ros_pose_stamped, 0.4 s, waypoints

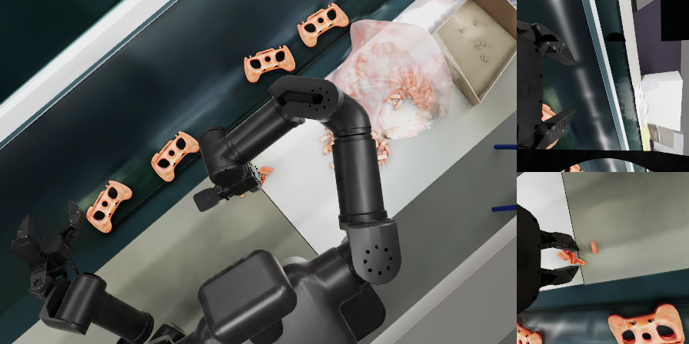R 267 -132 21, -1 -18 -98, 100 -9 0, 40. L 480 359 111, 78 -17 -60, -23 -97 -3, 108. Camera 211 -120 1350, 4 -2 -100, -54 -84 0
right_pose: {position: {x: 0.2667, y: -0.1322, z: 0.0209}, orientation: {x: 0.735, y: 0.672, z: -0.065, w: 0.061}}
right_gripper: {position: 0.0398}
left_pose: {position: {x: 0.4798, y: 0.3591, z: 0.1111}, orientation: {x: 0.887, y: -0.111, z: 0.447, w: 0.040}}
left_gripper: {position: 0.1078}

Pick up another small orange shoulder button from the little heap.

right_pose: {position: {x: 0.2668, y: -0.1325, z: 0.0160}, orientation: {x: 0.734, y: 0.673, z: -0.065, w: 0.061}}
right_gripper: {position: 0.0370}
